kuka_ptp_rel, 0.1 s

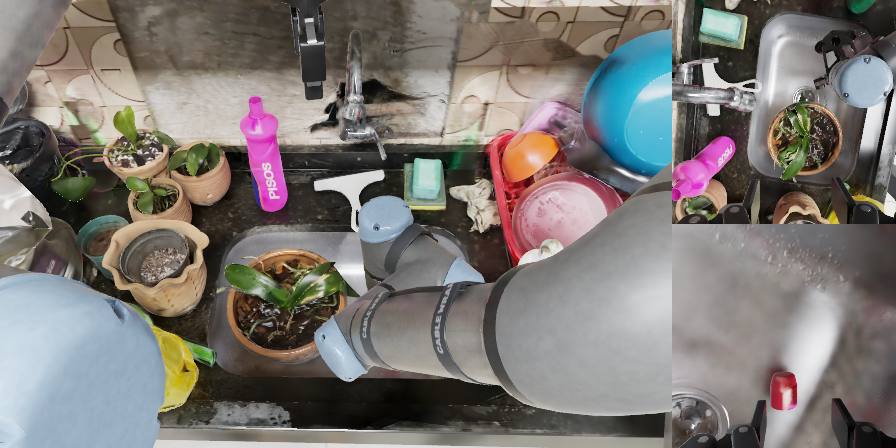R joints -50 -114 -122 -43 89 103, 430 -118 84, -11 -11 -99, -88 -46 15, 50. L joints -106 -109 -54 -107 90 65, 555 12 551, 1 0 -100, -99 -15 -1, 56. Camera -2 -45 948, 63 4 -78, 3 -100 -3

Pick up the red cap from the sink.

R: PTP_REL {A1 0.07, A2 0.08, A3 -0.06, A4 -0.03, A5 -0.11, A6 0.01}
L: GRIP(56.3)
